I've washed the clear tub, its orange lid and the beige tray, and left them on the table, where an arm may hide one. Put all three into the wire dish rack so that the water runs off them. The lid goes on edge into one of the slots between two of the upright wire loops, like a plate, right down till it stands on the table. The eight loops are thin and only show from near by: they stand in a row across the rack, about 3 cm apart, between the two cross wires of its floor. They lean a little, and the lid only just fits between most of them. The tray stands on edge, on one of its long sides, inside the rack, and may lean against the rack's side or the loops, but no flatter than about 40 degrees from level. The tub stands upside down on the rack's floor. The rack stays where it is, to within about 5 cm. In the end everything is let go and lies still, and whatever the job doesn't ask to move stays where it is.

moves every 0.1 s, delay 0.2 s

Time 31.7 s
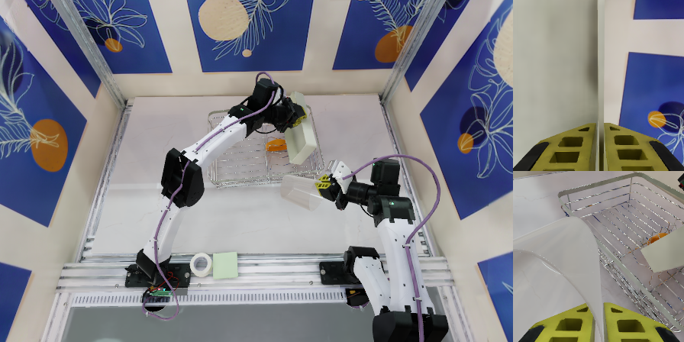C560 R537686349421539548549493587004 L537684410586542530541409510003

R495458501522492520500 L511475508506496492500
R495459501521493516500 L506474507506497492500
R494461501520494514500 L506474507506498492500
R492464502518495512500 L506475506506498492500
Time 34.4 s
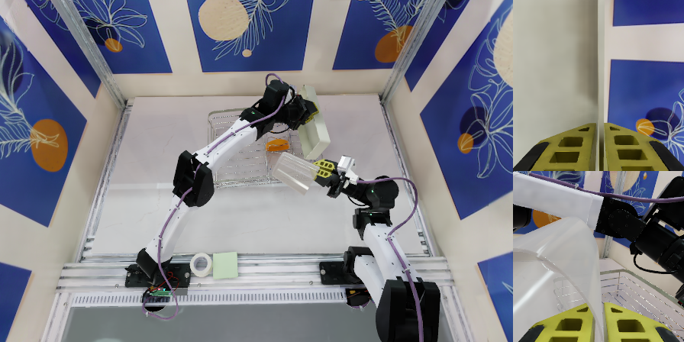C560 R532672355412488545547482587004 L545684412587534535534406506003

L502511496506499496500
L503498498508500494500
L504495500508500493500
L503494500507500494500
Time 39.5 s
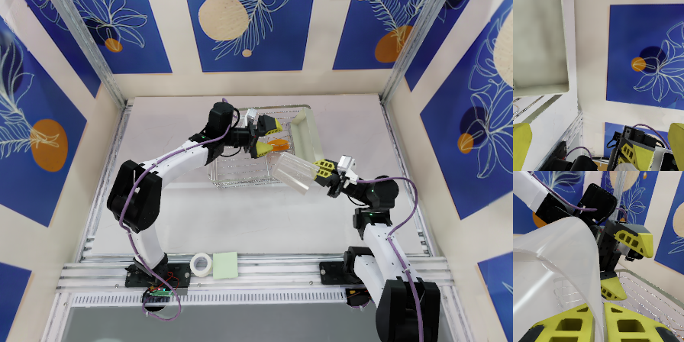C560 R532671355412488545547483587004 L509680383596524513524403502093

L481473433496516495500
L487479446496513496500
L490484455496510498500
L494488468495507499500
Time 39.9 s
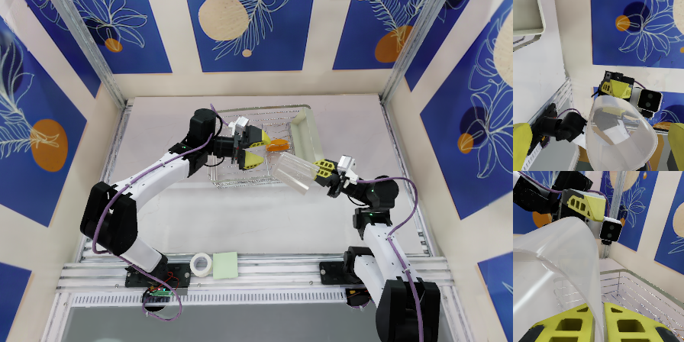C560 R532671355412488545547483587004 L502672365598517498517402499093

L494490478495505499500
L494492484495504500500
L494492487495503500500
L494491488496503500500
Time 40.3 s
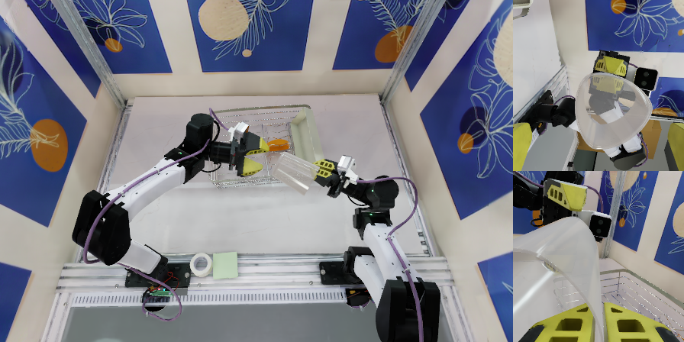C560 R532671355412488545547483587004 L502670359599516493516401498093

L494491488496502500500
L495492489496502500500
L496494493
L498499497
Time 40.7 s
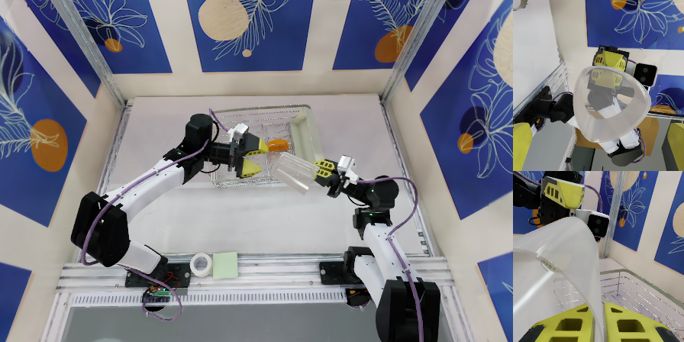C560 R532671355412488545547483587004 L501669357598516492516401499093

L499502500
hold
hold
hold
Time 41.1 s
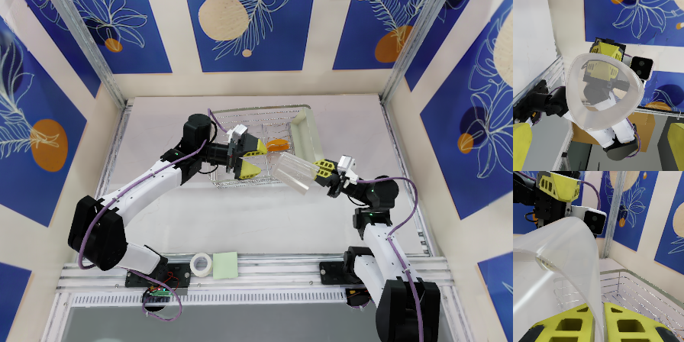C560 R532671355412488545547483587004 L500668355598515490516401502093

hold
L504500500
L507500499
L514499498499499501500
L521499496
L525499498499497502500
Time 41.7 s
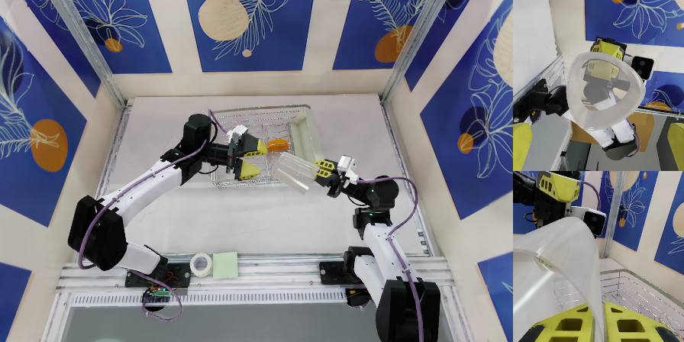C560 R532671355412488545547483587004 L501668355598516489516401503093

L526499503500496501500
L526499509501495501500
L526498512503494500500
L526495513504494498500
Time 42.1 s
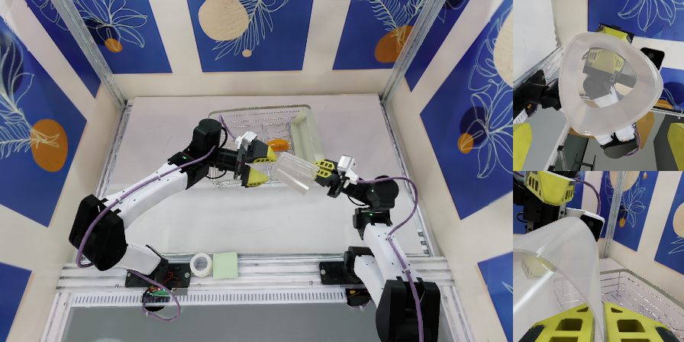C560 R532671355412488545547483587004 L507670350597518486519402507093

L526493513505495497500
L523491513506495497500
L520492514506495497500
L514492513506495497500
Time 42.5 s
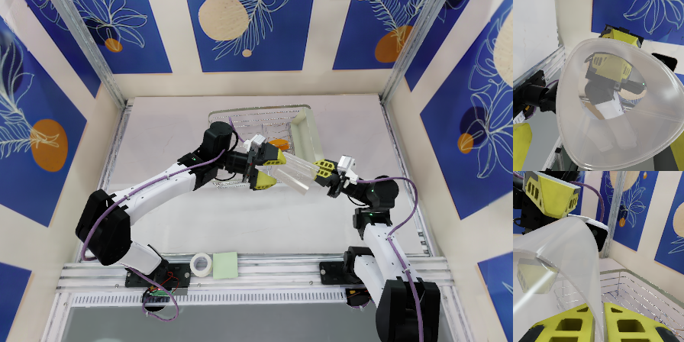C560 R532672355412488545547483587004 L513671349597519485521403509093

L511492514505496497500
L510493513505496497495
L509493513505496497495
L509493513505496497493
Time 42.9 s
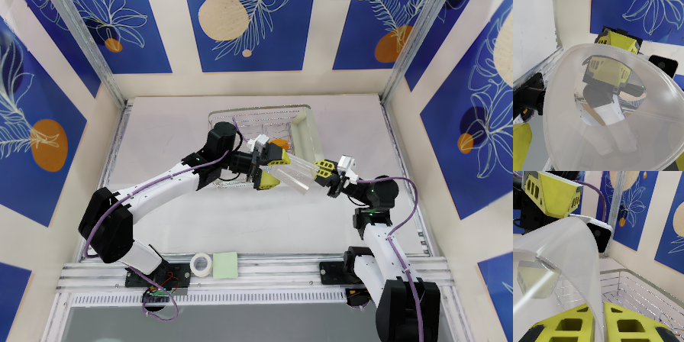C560 R532672355412488545547483587004 L515671349597519486520402508092

L508495512504496498493
L507496511504496498493
L504498507502497499493
L502498504501498500493
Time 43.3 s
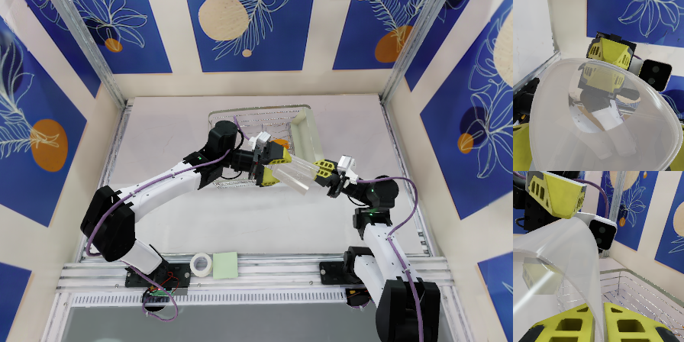C560 R532672355412488545547483587004 L516670351598518488519402506082

L501499502500499500493
L501499502500499500495
L501499502500499500495
L501499502501499500506
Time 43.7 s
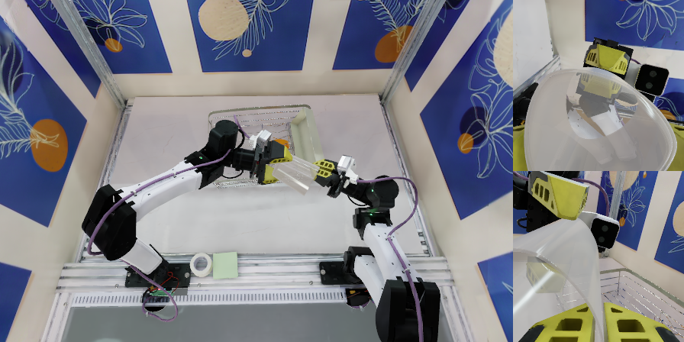C560 R532672356412488546547483587004 L517670352598517489518402505078

hold
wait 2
R499499499501500500529
R499499499501500500529
R499500499500500500517
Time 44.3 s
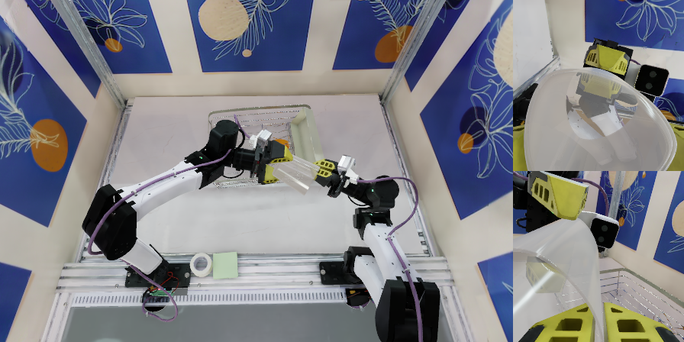C560 R532672356412488546547483586009 L517670352598517490518402505078

L498498495500503499500
L498497494500504499500
R500502501 L498497494500504499500
R503503500 L493496497500504499500
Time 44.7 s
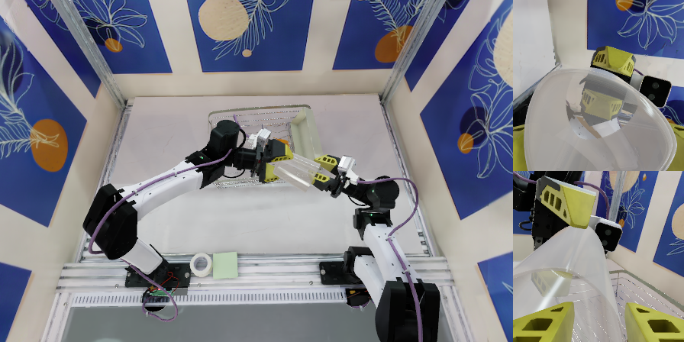C560 R532671355412488545547482586032 L518670354598518494519402505078

R506503498 L487496501500503499500
R512504495 L478496508501502501500
R516505492 L469496516502499503500
R513506494497500501500 L464500523509493510500
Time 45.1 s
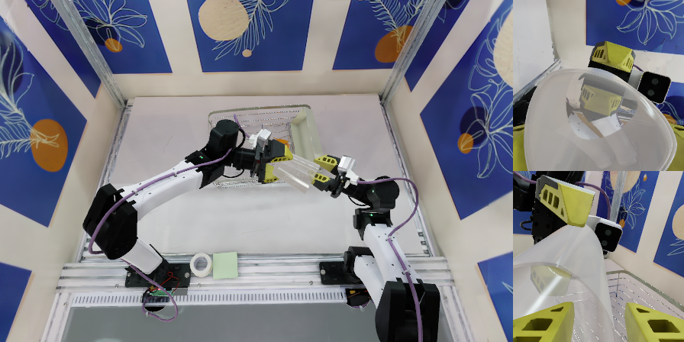C560 R532671355412487546547481586032 L517670354598518491518402505078

R508509495495499502500 L464504525515489517500
R510509511487505505500 L464509526521487527500
R516509527481513508500 L463514530525485534500
R526511543473523510500 L460520533526486541500
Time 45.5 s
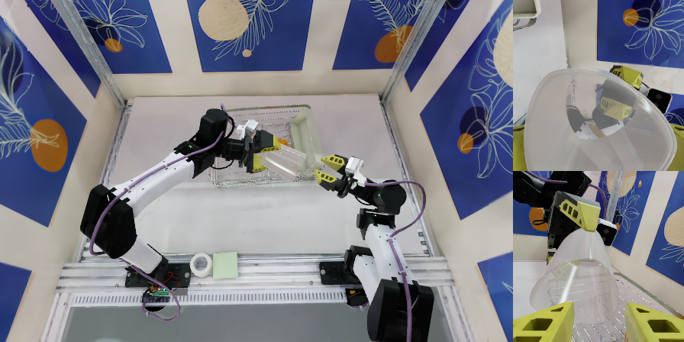C560 R536668354413486547549478584032 L508670363596527501527404500078

R534510554469532511500 L457529534524488546500
R541518554466537508540 L456538535520492551500
R546531551463540505540 L456547535516496555500
R548545538460540501540 L455552531512501557500
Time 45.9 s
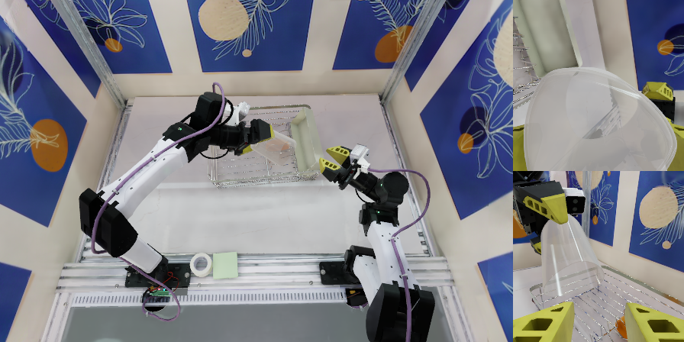C560 R542667364423489563564496577042 L501667374583550525555419479078

R549552526459539497522 L453550528510504558500
R543551513463533495512 L453548522507508554500
R536546504469527494500 L455546517505510551500
R524537499478518495500 L460541509501509542500
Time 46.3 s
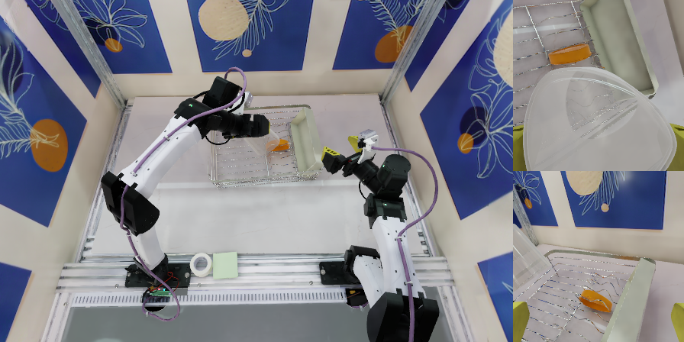C560 R554672375451512586587518547092 L493675388552577538585457470078

R515527498486511496500 L465534505500508535500
R509516499492506498500 L473524499498506524500
R506508499496503498500 L480515495498504517500
R504504500497502499500 L485511493498502512500
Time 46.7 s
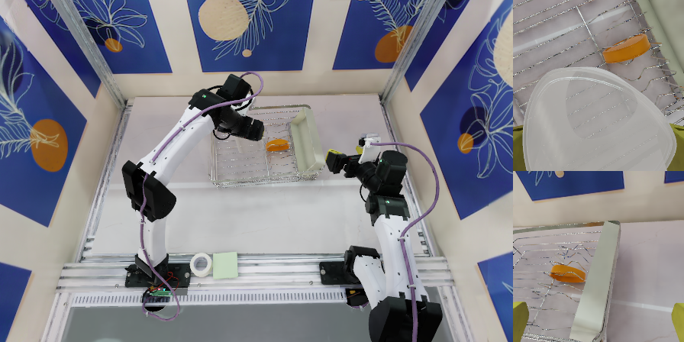C560 R560681376467532589594522527092 L486684394527588539592489462078

R503503500 L488510494497501509500
R502501501 L489510493497501508500
R502501501 L490510493497501508500
L492509494497501507500
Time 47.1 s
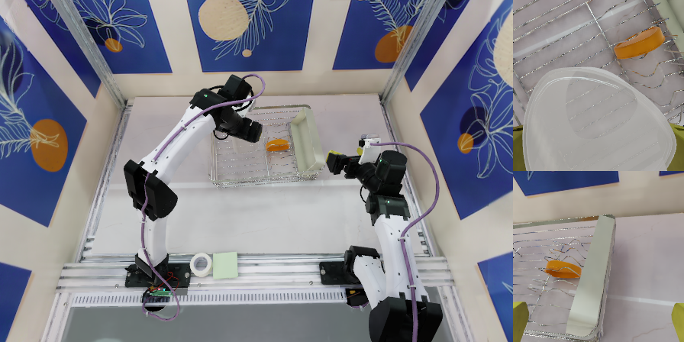C560 R561682375469534589595521525092 L484685394522589539592495460078

L494508495497501505500
L497506497498500503500
L498503499
hold
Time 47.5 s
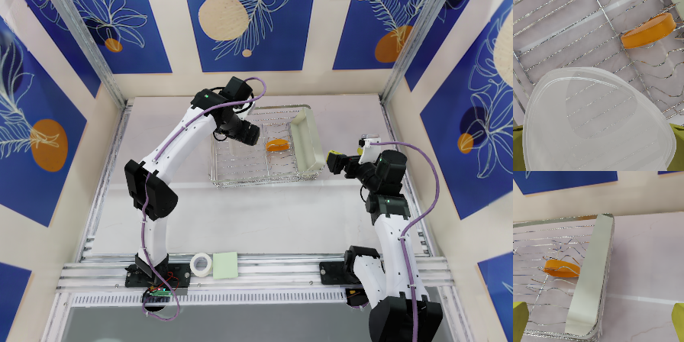C560 R561683376470535588595521524092 L482687393517591537591499459078

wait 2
L501508500
L501515499
L502529498
L504533500502500499500
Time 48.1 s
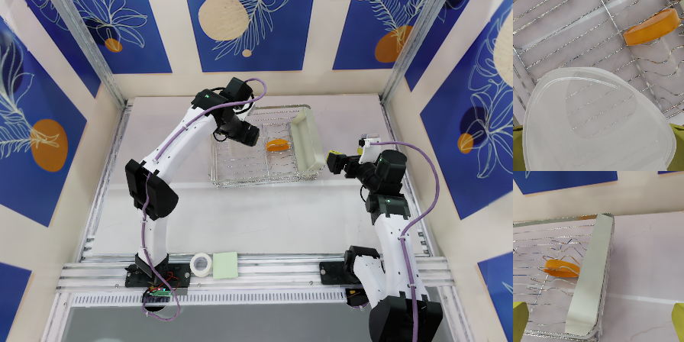C560 R561683376470535588595521524092 L481689392515592536591500459078

L506527503505500497500
L507517506508499494500
L508508509510499493500
L507502510510499493500
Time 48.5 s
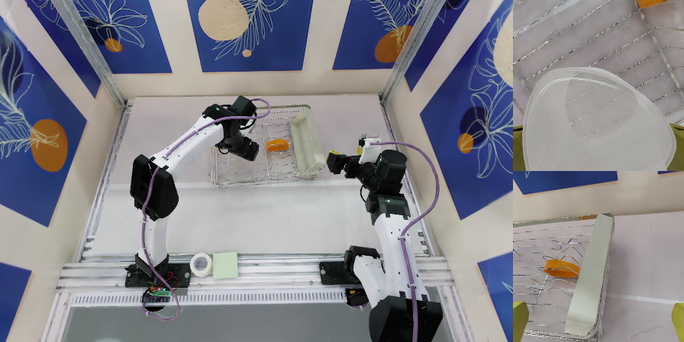C560 R561683376470535588595521524092 L480707389509596527591503459078

L508498510510499493500
L507497509509499493500
L506499507507499494500
L505502505506499495500
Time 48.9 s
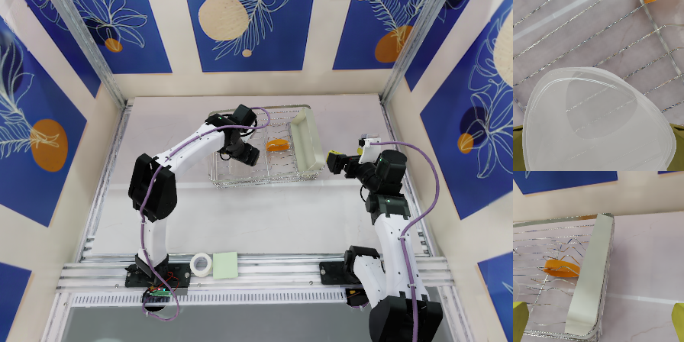C560 R561683376470535588595521524092 L481713389511595530591503458078

L503501504504499496500
L502501502503499497500
L502500502502499497515
L501501501502499497515
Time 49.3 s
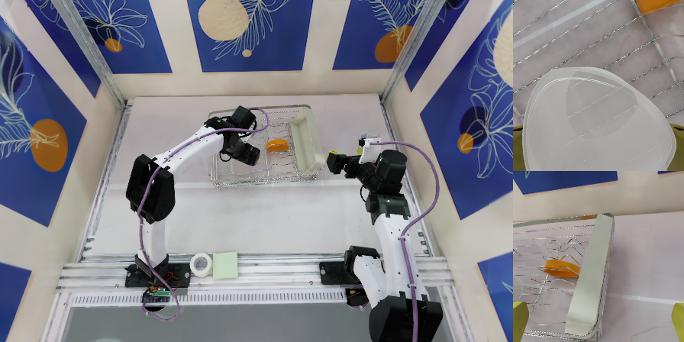C560 R561683376470535588595521524092 L481713391513593534591502458078

L501500501502499497510
L502499501502499497500
L502495502502499497500
L503493502503499497500
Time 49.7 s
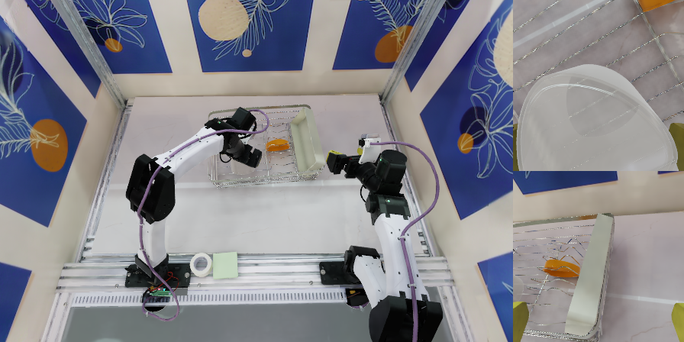C560 R561683376470535588595521524092 L481715390513593533591502458092

L502493501502499498500
L501494500
L501494500
L500495500
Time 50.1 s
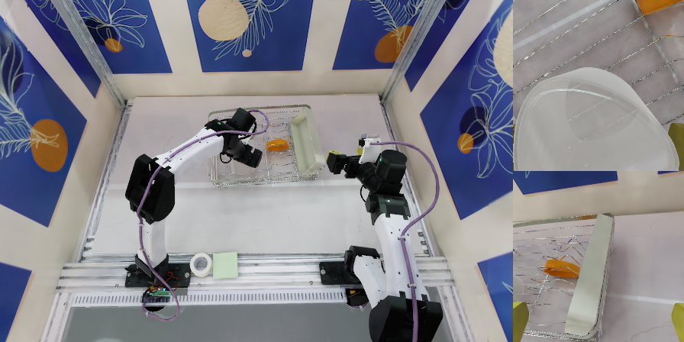C560 R561683376470535588595521524092 L482715391514593535591502459093

L500497500
hold
hold
hold
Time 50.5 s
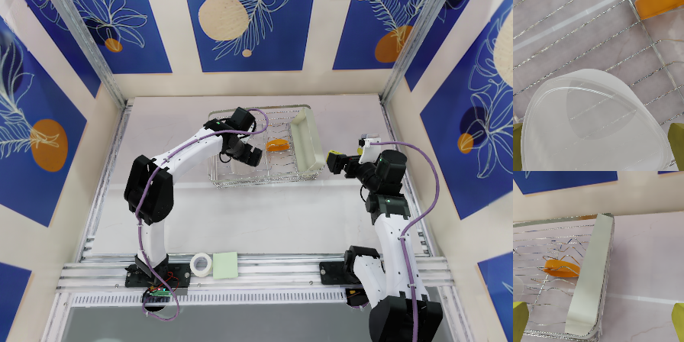C560 R561683376470535588595521524092 L482713391515592536591501459093

L500493500
L500487500
L498474499
L496462497
L476460489501498500500
L456463481502497500500
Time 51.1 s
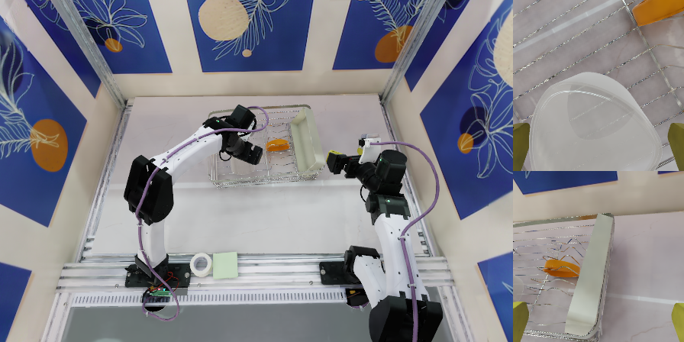C560 R561683376470535588595521524092 L482710392516592537591501459093

L434471473504494500500
L419481474505490501500
L416490479509488500500
L421491487515486498500
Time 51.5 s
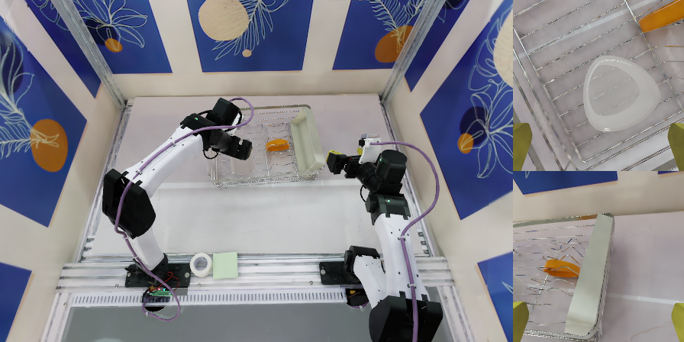C560 R561683376470535588595521524092 L470696386517588544594499465093

L423489492521483496500
L423485496526481495500
L427481499529479496500
L431479500529479496500
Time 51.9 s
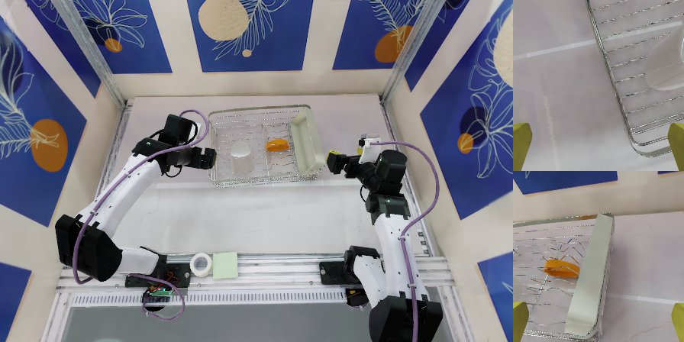C560 R561683376470535588595521524092 L443693377511581557599498483093

L441479500527481497500
L446479499525482497500
L459482501521487497500
L469485502517491497500
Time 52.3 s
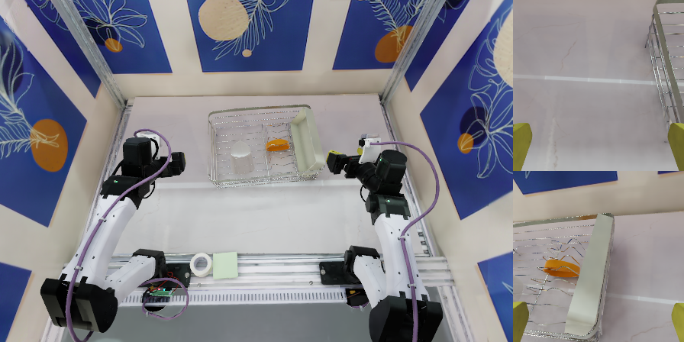C560 R561683376470535588595521524092 L420688372498563578600494508093

L484490506511496498500
L495494508506500499500
L500496509504502499500
L500499508
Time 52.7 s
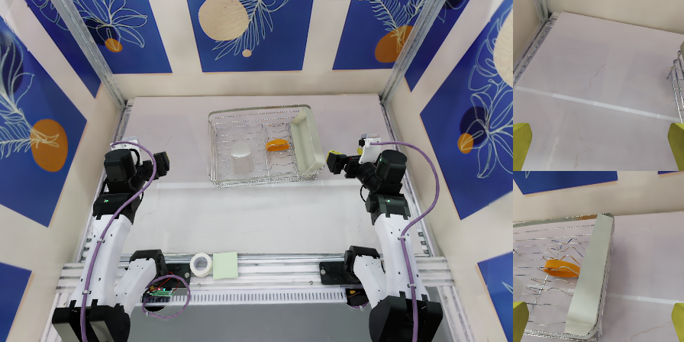C560 R561683376470535588595521524092 L410684370488550586598490519093

L500500507
L499500507
L499501506
L500502504
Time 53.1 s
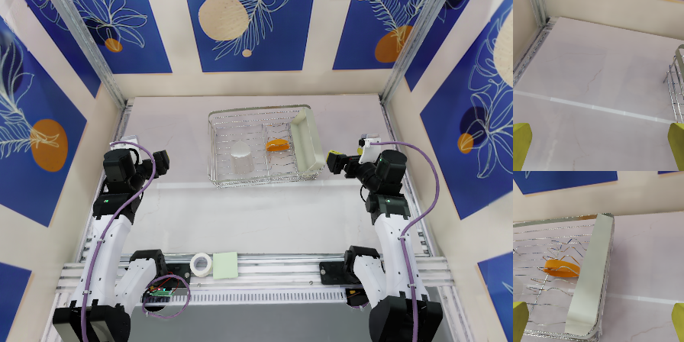C560 R561683376470535588595521524092 L410683371490548587598489518093

L500502502
hold
hold
hold
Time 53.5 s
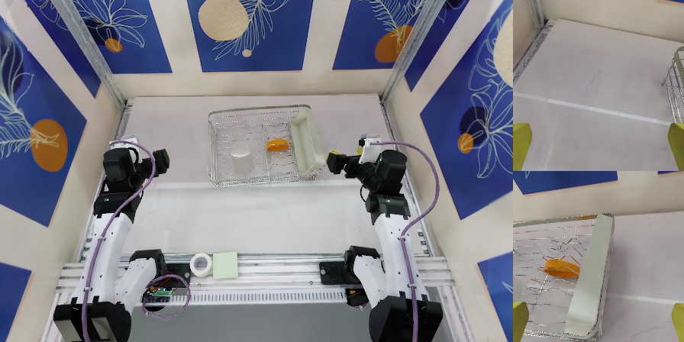C560 R561683376470535588595521524092 L410683372490548587598488517093

hold
hold
hold
hold
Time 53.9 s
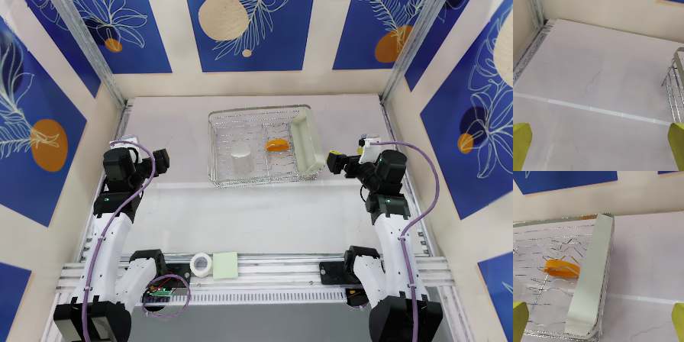C560 R561683376470535588595521524092 L410683372491548587598488517093

hold
hold
hold
hold
